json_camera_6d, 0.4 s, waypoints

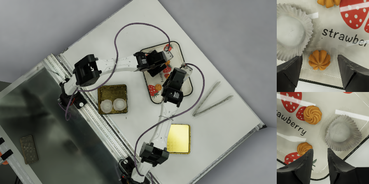R 181 -42 871, 27 -32 91, 82 56 -4, 25. L 85 -152 942, 38 -17 91, 55 83 -8, 59. Camera 957, 0 -8 -100
{"right": {"position": [0.181, -0.042, 0.871], "rotation": [0.497, -0.760, -0.419, 0.825, 0.564, -0.044], "gripper": 0.025}, "left": {"position": [0.085, -0.152, 0.942], "rotation": [0.744, -0.525, -0.414, 0.546, 0.834, -0.076], "gripper": 0.059}}

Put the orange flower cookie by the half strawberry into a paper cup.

{"right": {"position": [0.181, -0.042, 0.871], "rotation": [0.497, -0.760, -0.419, 0.825, 0.564, -0.044], "gripper": 0.025}, "left": {"position": [0.079, -0.149, 0.959], "rotation": [0.753, -0.525, -0.396, 0.547, 0.835, -0.067], "gripper": 0.025}}
